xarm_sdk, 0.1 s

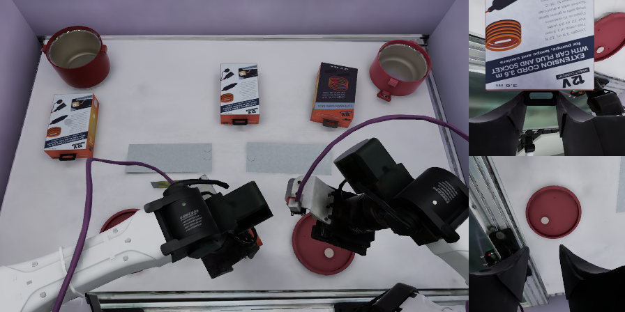R 147 -174 191, 8 35 -93, 97 -25 -1, 40. L 108 7 172, 12 -19 -98, 48 -85 22, 38. Camera -2 28 854, 42 -3 -91, -3 -100 2
right.set_servo_cartesian([146.7, -174.1, 190.9, -179.2, -21.3, 75.0])
right.set_gripper_position(416)
left.set_servo_cartesian([108.1, 7.2, 171.5, 167.2, -0.4, 29.6])
left.set_gripper_position(400)

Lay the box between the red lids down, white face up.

right.set_servo_cartesian([146.6, -174.2, 190.7, -179.1, -21.2, 75.0])
right.set_gripper_position(405)
left.set_servo_cartesian([113.9, 23.8, 135.9, 167.2, -23.2, 16.7])
left.set_gripper_position(329)
